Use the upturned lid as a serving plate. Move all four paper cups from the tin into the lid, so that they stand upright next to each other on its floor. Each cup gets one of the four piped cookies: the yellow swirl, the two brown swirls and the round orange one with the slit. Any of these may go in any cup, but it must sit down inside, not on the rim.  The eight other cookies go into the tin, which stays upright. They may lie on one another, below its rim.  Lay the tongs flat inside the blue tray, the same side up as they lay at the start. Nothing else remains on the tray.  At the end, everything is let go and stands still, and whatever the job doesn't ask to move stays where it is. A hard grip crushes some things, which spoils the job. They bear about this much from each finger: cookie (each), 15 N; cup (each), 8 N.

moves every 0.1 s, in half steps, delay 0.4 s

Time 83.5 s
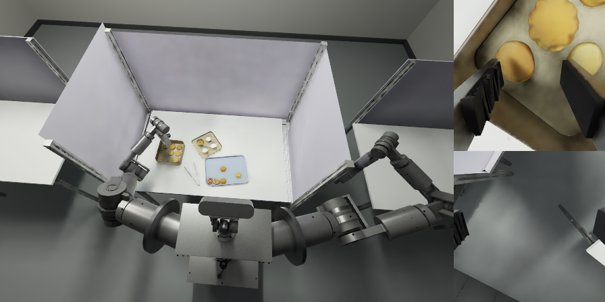C563 R659772350501600501582499558096e719712301 L396847441500600500562500421048e356797377

L621492451500508500500e592516497
L623496450500508500500e596514493
L622498448500508498500
L622500448500510498500
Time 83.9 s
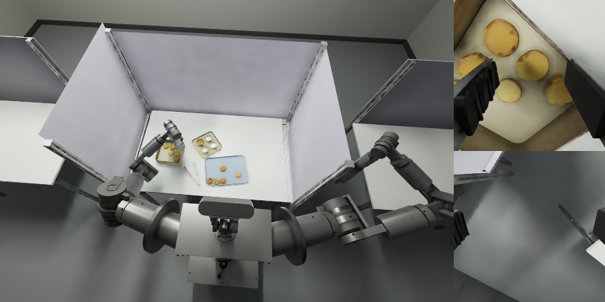C563 R659772350501600501582499558096e719712301 L425843429500600500556500417050e373800378

L620502449500508500500
L620504449500508500500
L620508449500508500500
L619510451500508500500
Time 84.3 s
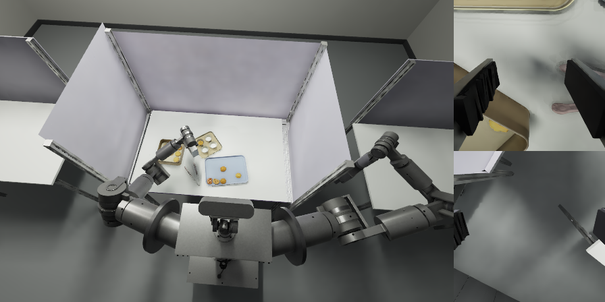C563 R659772350501600501582499558096e719712301 L448843419500600500552500414050e390801377

L620512449500508500500
L609520452500506500500e588484467
L599524456500506500500
L566522469
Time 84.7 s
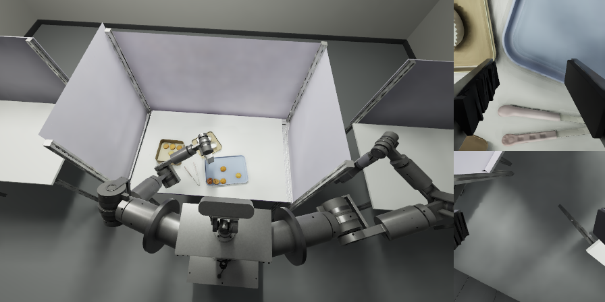C563 R659772350501600501582499558096e719712301 L475844408500600500547500412050e409800373

L537518483
L515510493
hold
hold
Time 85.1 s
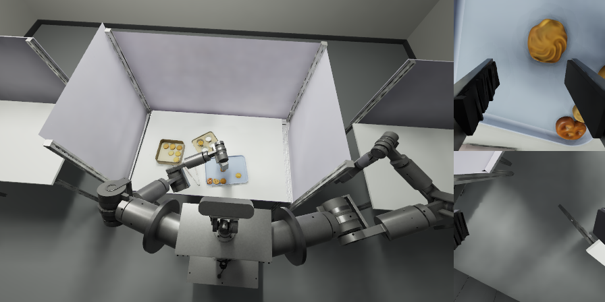C563 R659772350501600501582499558096e719712301 L495849399500600500543500410050e424797367

hold
L500514500
L500528498
L498538498
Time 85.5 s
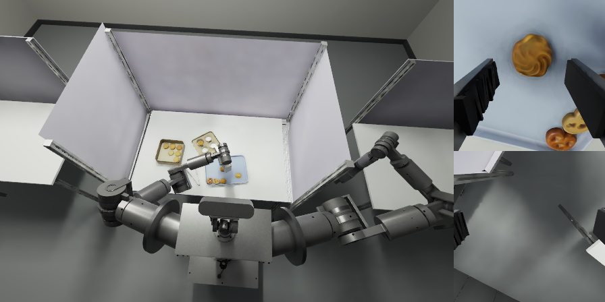C563 R659772350501600501582499558096e719712301 L497850399500600500543500410050e427796366

L498544500
L498530500
L498516498
L500508500500500500486e495494510
L500504500500500500486e495492514
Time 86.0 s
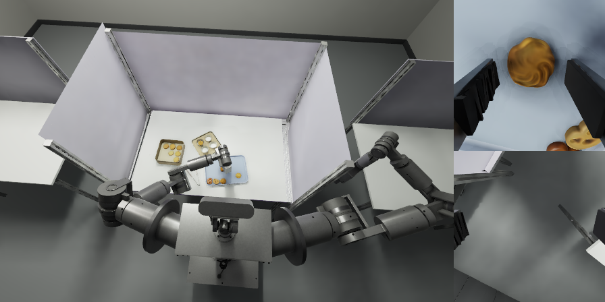C563 R659772350501600501582499558096e719712301 L497858398501600500543500410050e426798365

hold
L500498500
L500488500
L500480500
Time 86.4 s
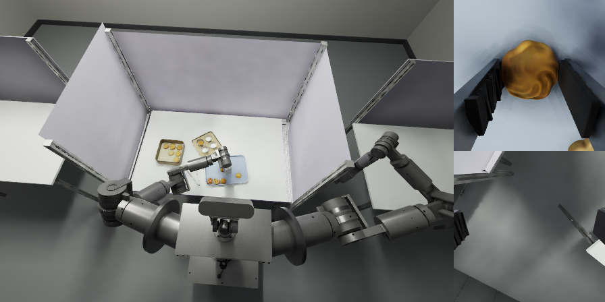C563 R659772350501600501582499558096e719712301 L497860398500600500543500410038e425798365

L500464500
L500448500
L502458502e502478520
L502472502e499482518
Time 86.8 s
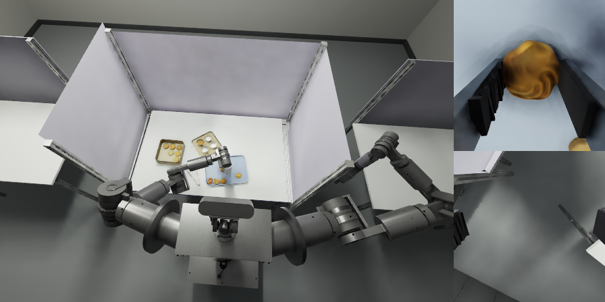C563 R659772350501600501582499558096e719712301 L497858398500600500543500410038e425797366

L498486502
hold
hold
hold
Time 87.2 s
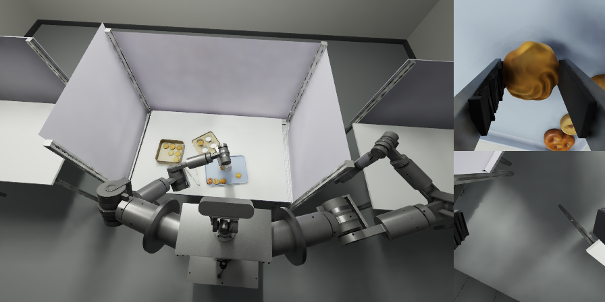C563 R659772350501600501582499558096e719712301 L497849398500600500543500410038e425794369

L489494513
L476490526
L448488558
L426490584
L415494595
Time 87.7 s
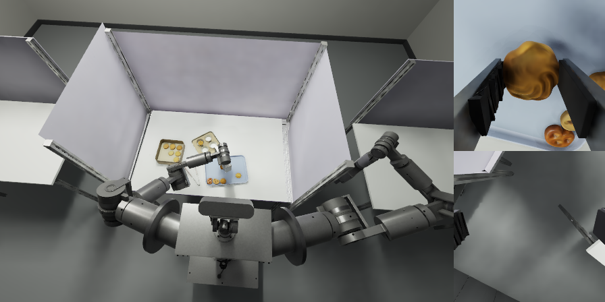C563 R659772350501600501582499558096e719712301 L496849399500600500543500410038e423794371

L410498601
L410506601
L409514597
L435526567
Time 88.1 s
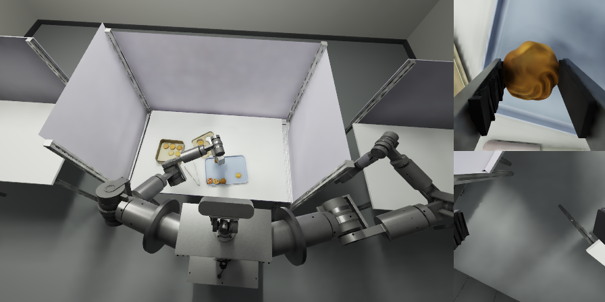C563 R659772350501600501582499558096e719712301 L482847415500600500543500410038e414792377

L461534541
L481530519
L494522502
L500510498498500502505
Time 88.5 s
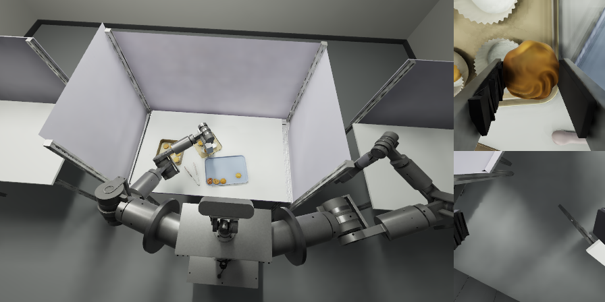C563 R659772350501600501582499558096e719712301 L464851436501600500543500410038e404789384

L500502500498500502505
hold
hold
hold
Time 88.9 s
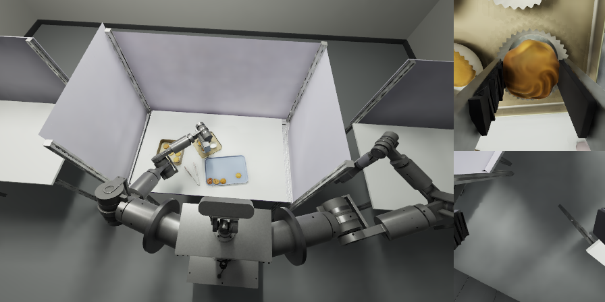C563 R659772350501600501582499558096e719712301 L462855437500600500544500410041e403790384

hold
L504488498
L506476496
L532474473502502498508
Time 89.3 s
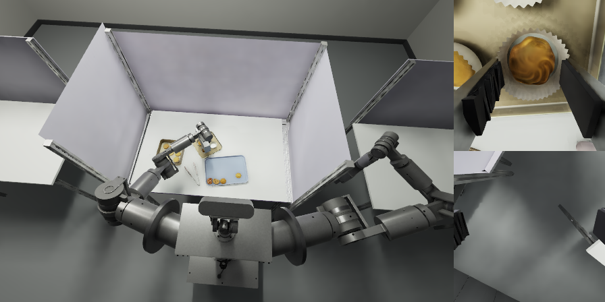C563 R659772350501600501582499558096e719712301 L462855437499600499544500410042e404789384

L559476453502504498508
L579482436500504500500
L594488423500504500500
L600494420500506500500
L598496420500506500500
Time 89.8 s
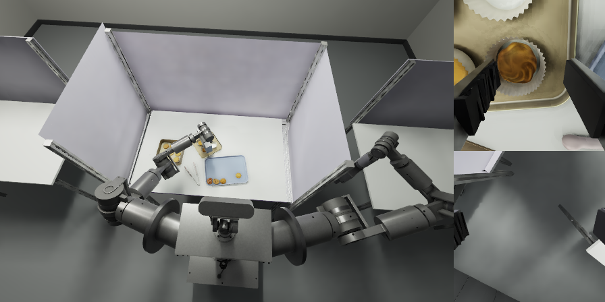C563 R659772350501600501582499558096e719712301 L469850432500600500542500409050e408789382

L598498418500506500500
L598500418
L600500418500506500500
L598504418500506500500
